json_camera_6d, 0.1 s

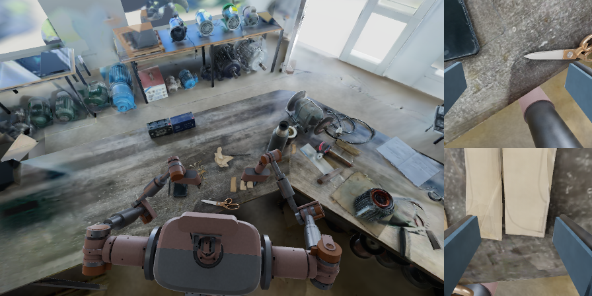R 169 214 1467, -17 54 83, 99 5 17, 54. L -163 202 1311, 17 51 85, 97 7 -23, 78. Camera 1388, 1 -54 -84
{"right": {"position": [0.169, 0.214, 1.467], "rotation": [-0.049, -0.843, 0.536, 0.985, 0.048, 0.165], "gripper": 0.054}, "left": {"position": [-0.163, 0.202, 1.311], "rotation": [0.175, -0.860, 0.479, 0.970, 0.067, -0.235], "gripper": 0.078}}

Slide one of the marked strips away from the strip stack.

{"right": {"position": [0.171, 0.214, 1.469], "rotation": [-0.050, -0.844, 0.534, 0.985, 0.046, 0.166], "gripper": 0.048}, "left": {"position": [-0.163, 0.202, 1.311], "rotation": [0.175, -0.860, 0.479, 0.970, 0.067, -0.235], "gripper": 0.078}}
